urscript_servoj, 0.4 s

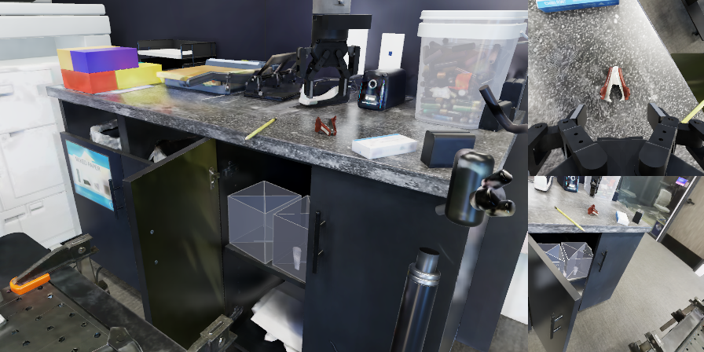R joints -185 -38 47 -100 -90 120, 833 67 90, 1 1 -100, -82 57 0, 70. Camera 92 -319 248, 73 55 -40, 60 -80 0
servoj([-3.2242, -0.6641, 0.8247, -1.7385, -1.5672, 2.0982])
rq_move(45)

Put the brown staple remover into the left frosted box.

servoj([-3.2267, -0.6513, 0.8012, -1.7220, -1.5640, 2.1064])
